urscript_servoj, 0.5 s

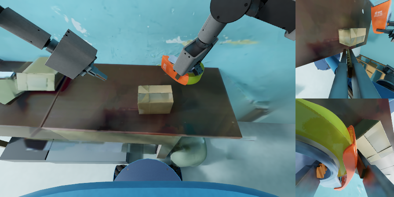R joints 27 83 -64 -79 -86 13, 503 -135 174, 14 16 -98, -70 71 2, 38. L joints -30 51 -84 -131 73 -45, 453 154 212, -1 -64 -77, -2 -77 64, 0. Base. Head 0 57. Camera 148 0 545, 54 0 -84, 0 -100 0
servoj([0.4711, 1.4528, -1.1127, -1.3737, -1.5074, 0.2347]) # right
rq_move(114) # right
servoj([-0.5206, 0.8961, -1.4718, -2.2846, 1.2804, -0.7846]) # left
rq_move(255) # left
set_base([0.000, 0.000, 0.0000])
set_head([0.0003, 0.9994])

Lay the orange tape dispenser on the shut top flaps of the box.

servoj([0.5529, 1.7508, -1.1104, -1.3288, -1.4874, 0.5581]) # right
rq_move(255) # right
set_base([0.000, 0.000, 0.0007])
set_head([0.0000, 1.0011])
